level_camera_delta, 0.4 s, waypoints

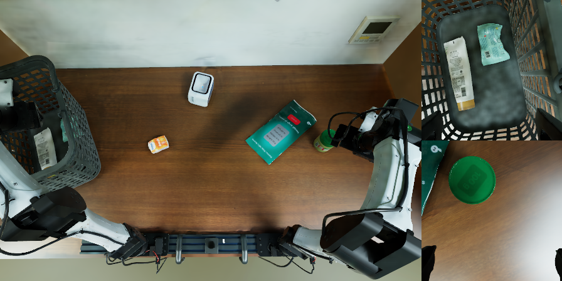R 430 670 245, 16 95 26, 88 -2 -47, 87. L -514 540 275, -23 90 37, 95 13 28, 74. Camera 860, -2 93 37, 100 2 0

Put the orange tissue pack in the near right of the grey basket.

R498481502505499500501 L618494521489567516501
